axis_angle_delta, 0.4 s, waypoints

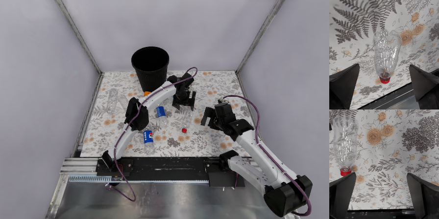R 214 -234 130, 62 5 -78, -20 -96 -22, 88. L 332 -109 101, 10 -37 -93, -28 -90 33, 84. Camera -123 11 855, 51 1 -86, 0 -100 -1

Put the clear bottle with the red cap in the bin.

left position: 0.1 -2.4 -4.2; rotation: -0.59 -0.31 -0.75 2.0; gripper: 8.3
